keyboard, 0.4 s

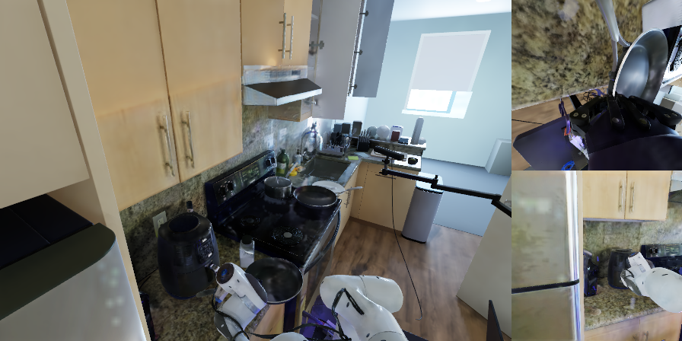R 10 913 736, 32 85 42, 46 -52 72, 5. Camera 986, 0 40 92, 100 0 0

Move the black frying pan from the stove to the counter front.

> a5 f23 w3 x5
